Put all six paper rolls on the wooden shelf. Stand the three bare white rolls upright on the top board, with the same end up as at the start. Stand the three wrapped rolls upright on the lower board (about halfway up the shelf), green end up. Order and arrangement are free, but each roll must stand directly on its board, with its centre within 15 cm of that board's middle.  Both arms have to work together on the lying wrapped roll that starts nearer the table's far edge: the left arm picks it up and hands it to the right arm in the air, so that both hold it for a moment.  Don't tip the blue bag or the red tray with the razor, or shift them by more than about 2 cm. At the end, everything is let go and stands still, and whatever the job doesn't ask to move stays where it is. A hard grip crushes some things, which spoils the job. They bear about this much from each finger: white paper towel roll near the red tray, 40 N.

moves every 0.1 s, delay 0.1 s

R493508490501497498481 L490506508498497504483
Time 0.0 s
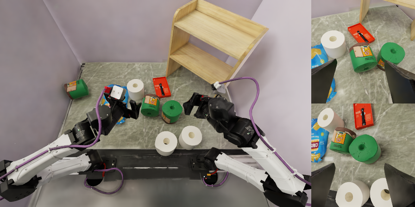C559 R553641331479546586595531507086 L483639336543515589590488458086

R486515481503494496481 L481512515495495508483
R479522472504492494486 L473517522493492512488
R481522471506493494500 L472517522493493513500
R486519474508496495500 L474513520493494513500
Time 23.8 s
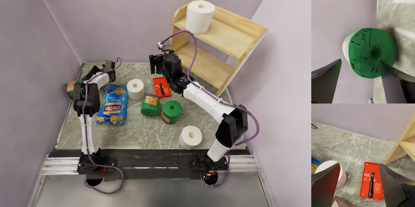C559 R511636393470522593595496531069 L395691403411535529536593498070

R471554502492500499500
R476548502492500499500
R476551501492500499500
R477551501492500499500
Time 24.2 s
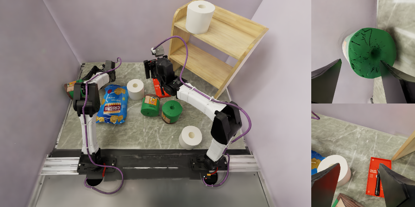C559 R504645393469527591594496533069 L395691403411535529536593498070

R473555500491500499500
R477549500492500499500
R477550500492500499500
R479544501493501500500
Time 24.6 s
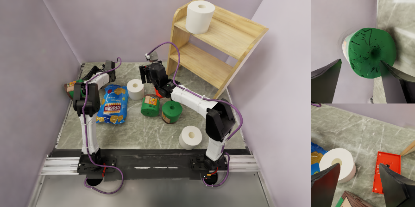C559 R498656392468533589593496535069 L395691403411535529536593498070

R479543501494501500500
R478542500494501500500
R482533501495501501500
R485525502497501501500
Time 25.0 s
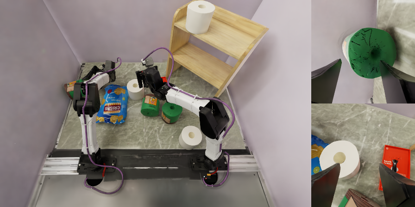C559 R493666391468539586593496536069 L395691403411535529536593498070

R487520504497502502500
R487518504498501502500
R486518504498501502500
R487518503
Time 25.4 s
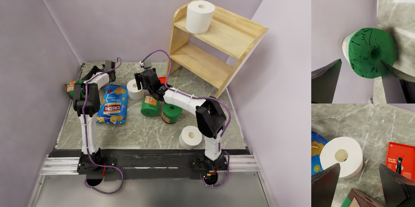C559 R492669390468541585593497537069 L395691403411535529536593498070

R486517503498501502500
R486516504
R488515504
R490512504
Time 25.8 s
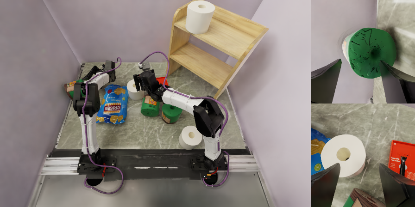C559 R490671390467542585593497537069 L395691403411535529536593498070

R492511504
R492510504
R492510504
R492510504
R493510504
R494509504
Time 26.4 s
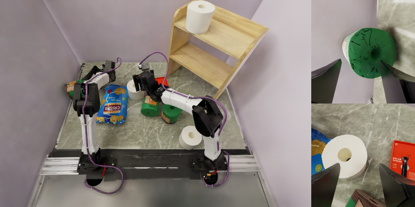C559 R489673391468542585593498537069 L395691403411535529536593498070

R497505502
R498499502
R499496501
R499496501
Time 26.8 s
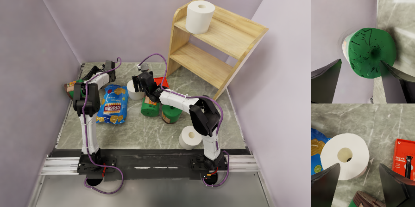C559 R488675391468542585593499536069 L395691403411535529536593498070

hold
hold
hold
R497508507
R493516515
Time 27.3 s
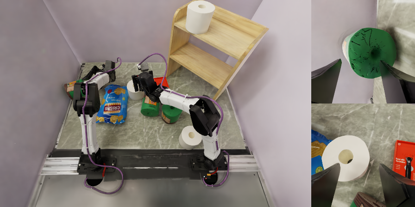C559 R488674391468541585593499536069 L395691403411535529536593498070

R490524521
R492531522
R497530518
R500523515
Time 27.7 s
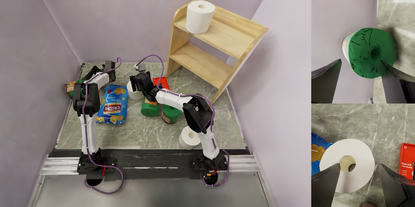C559 R483683396468542585593499535069 L395691403411535529536593498070

R500516512
R501515511
R501520510
R502524510
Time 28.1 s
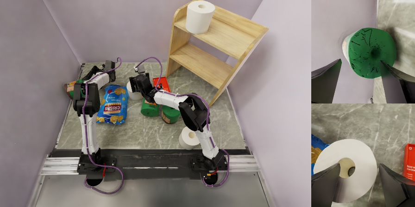C559 R482685398468540586594500535069 L395691403411535529536593498070

R503522507498499497460
R505520504497498497460
R507519502496498496460
R506519500496498496463
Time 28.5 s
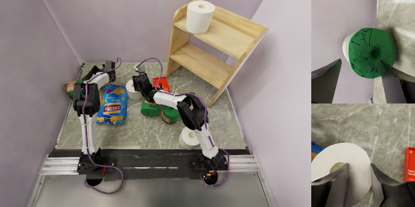C559 R482686401468538587594501534036 L395691403411535529536593498070

R506519500496498496466
R506519500496498496469
R506518500496498496469
R504517498496498496469
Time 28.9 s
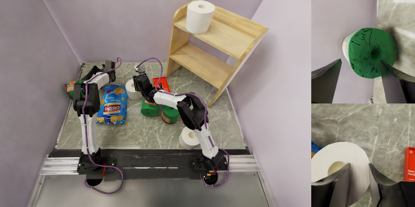C559 R482687401468538587594501534031 L395691403411535529536593498070

R506505498496498496490
R509492498497499495490
R514474499497499495490
R518456499497500495490
